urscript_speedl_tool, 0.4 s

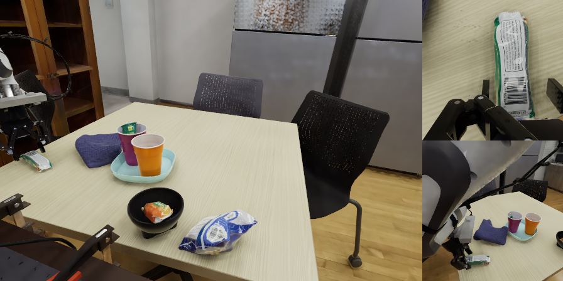R -555 399 675, 32 92 -24, -59 -1 -81, 69. Camera 421, 2 43 90, 100 -5 0

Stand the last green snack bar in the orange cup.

speedl(in_tool([0.000, 0.000, 0.002, 0.00, 0.00, 0.00]), a=5)
rq_move(69)
